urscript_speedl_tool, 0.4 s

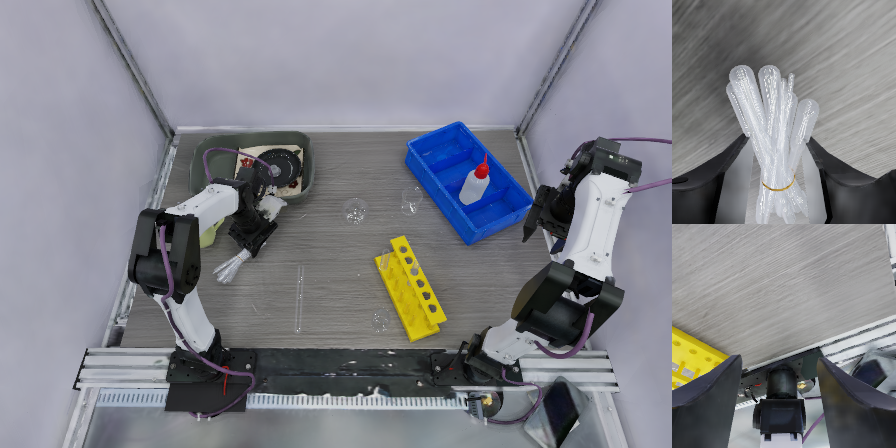R 423 744 394, 7 99 14, 88 0 -48, 54. L -254 923 477, 7 100 7, 76 -1 -65, 33. Camera 951, -2 86 51, 100 2 0

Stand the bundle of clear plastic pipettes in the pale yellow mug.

speedl(in_tool([0.000, 0.000, 0.000, 0.00, 0.00, 0.00]), a=5) # right
rq_move(94) # right
speedl(in_tool([0.003, 0.000, -0.001, 0.01, -0.01, 0.01]), a=5) # left
rq_move(255) # left
